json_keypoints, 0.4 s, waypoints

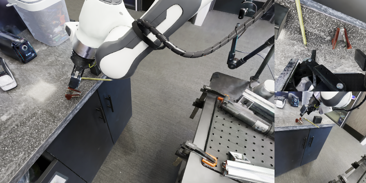R 808 129 77, 44 19 -88, -43 90 -2, 69. Camera 400 382 535, 30 -54 -79, -87 -49 0
{"arm": {"points": [755.5, 106.5, 182.6, 827.1, 88.3, 78.1, 789.1, 169.1, 76.2]}}

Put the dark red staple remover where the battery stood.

{"arm": {"points": [750.7, 134.3, 182.4, 822.3, 112.0, 78.5, 792.6, 196.7, 78.6]}}
